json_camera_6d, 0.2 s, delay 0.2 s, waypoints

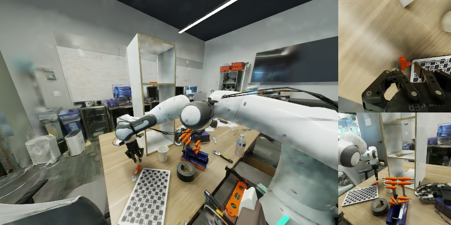R -227 351 705, 23 95 21, 96 -20 -19, 38. Camera 597, 0 -96 -27
{"arm": {"position": [-0.227, 0.351, 0.705], "rotation": [0.135, -0.249, 0.959, 0.963, -0.196, -0.187], "gripper": 0.038}}

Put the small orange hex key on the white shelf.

{"arm": {"position": [-0.223, 0.389, 0.719], "rotation": [0.163, -0.256, 0.953, 0.963, -0.167, -0.210], "gripper": 0.038}}
